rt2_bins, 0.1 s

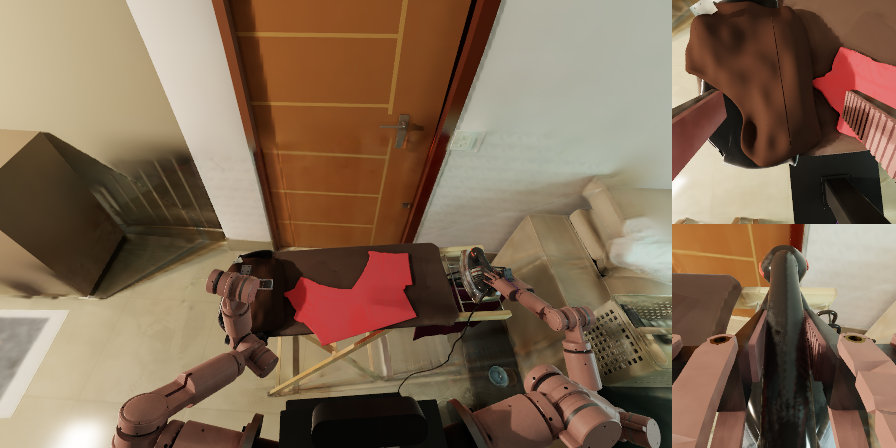R 499 -557 106, 82 6 -57, 6 -100 -2, 25. L 448 287 201, 45 -5 -89, -10 -100 0, 81. Camera -58 46 1129, 62 -4 -78, -7 -100 -1

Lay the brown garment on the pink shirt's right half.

0 128 128 116 129 128 128 255 129 138 129 129 131 134 0
